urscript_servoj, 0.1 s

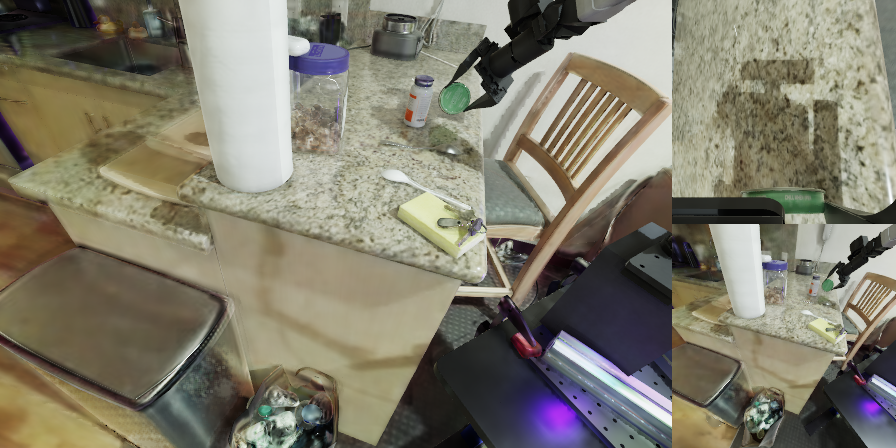R joints -9 116 75 -5 -7 53, 510 -24 57, 70 1 -71, -61 -50 -61, 69. Camera -31 614 328, 64 -39 -67, -47 -88 6
servoj([-0.1558, 2.0176, 1.3167, -0.0931, -0.1207, 0.9320])
rq_move(16)

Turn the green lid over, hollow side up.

servoj([-0.1020, 1.9272, 1.1147, 0.1950, 0.0390, 0.6154])
rq_move(25)
